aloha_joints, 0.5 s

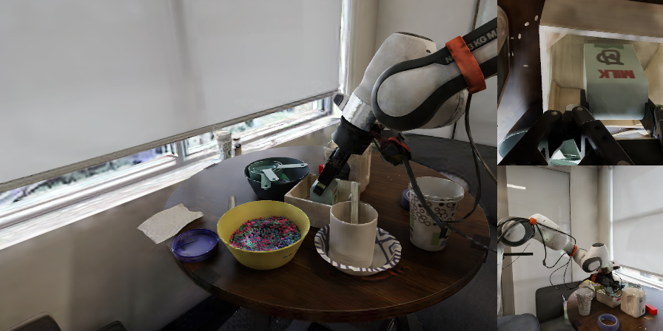R joints -1 7 6 -119 15 150 -25, 666 66 69, 41 17 -90, -33 95 3, 49. Camera 292 618 401, 69 -62 -38, -69 -72 -7
[-0.023, 0.119, 0.099, -2.083, 0.257, 2.625, -0.436, 0.56]

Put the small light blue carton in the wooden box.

[-0.024, 0.128, 0.108, -2.117, 0.299, 2.694, -0.479, 0.75]
